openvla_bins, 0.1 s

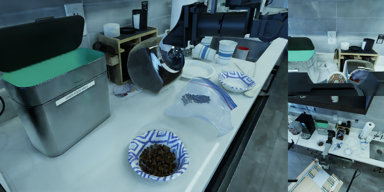R 78 -165 533, -82 -22 52, 56 -46 69, 46. Camera 395, 0 -84 -54

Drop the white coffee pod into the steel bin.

108 138 107 129 116 124 121
